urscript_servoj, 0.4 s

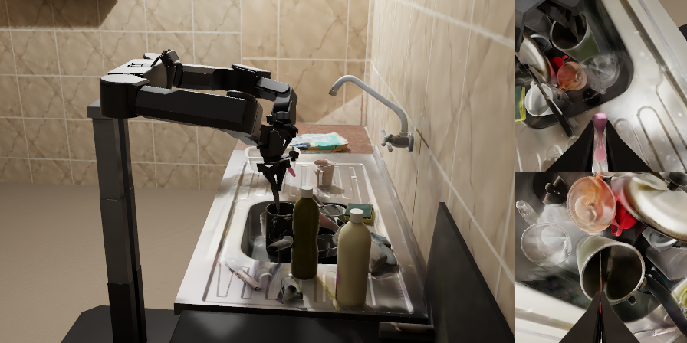R joints -87 15 116 -98 -85 -45 67, 448 -66 109, 21 -18 -96, 64 -71 27, 1. L joints 75 -43 -82 82 39 -67 -16, 445 132 169, -5 -59 -80, -91 36 -20, 11. Camera 536 -1773 789, -8 94 -34, 100 9 0
servoj([-1.5129, 0.2686, 2.0187, -1.7107, -1.4841, -0.7794, 1.1754]) # right
rq_move(253) # right
servoj([1.3082, -0.7448, -1.4232, 1.4243, 0.6820, -1.1616, -0.2810]) # left
rq_move(226) # left

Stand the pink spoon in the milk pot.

servoj([-1.4691, 0.2662, 2.0358, -1.6598, -1.4684, -0.7629, 1.1415]) # right
rq_move(255) # right
rq_move(255) # left
